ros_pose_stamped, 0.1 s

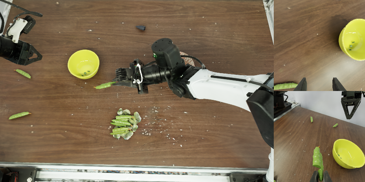R 292 56 118, -8 94 -32, 95 17 25, 6. L 384 335 117, 30 -36 -88, -44 -87 21, 35. Camera 31 -19 726, 36 2 -93, 3 -100 -1
right_pose: {position: {x: 0.2925, y: 0.0557, z: 0.1182}, orientation: {x: -0.464, y: -0.668, z: -0.448, w: 0.371}}
right_gripper: {position: 0.0057}
left_pose: {position: {x: 0.3840, y: 0.3349, z: 0.1166}, orientation: {x: 0.950, y: -0.200, z: 0.187, w: 0.151}}
left_gripper: {position: 0.0351}

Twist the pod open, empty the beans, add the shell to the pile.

right_pose: {position: {x: 0.2417, y: 0.0264, z: 0.1328}, orientation: {x: -0.486, y: -0.625, z: -0.470, w: 0.390}}
right_gripper: {position: 0.0029}
left_pose: {position: {x: 0.3687, y: 0.3917, z: 0.0918}, orientation: {x: 0.987, y: 0.049, z: 0.128, w: 0.081}}
left_gripper: {position: 0.0360}
